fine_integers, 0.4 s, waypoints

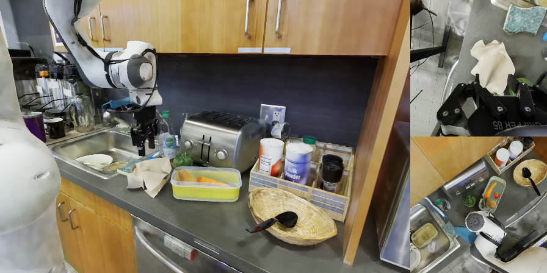R 432 180 147, 0 0 -100, 95 30 0, 63. Camera -77 -377 455, 80 50 -33, 54 -84 2
43219,17986,14704,-18604,-25278,59,6339

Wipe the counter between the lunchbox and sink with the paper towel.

43434,17779,10848,-18513,-25360,75,6378
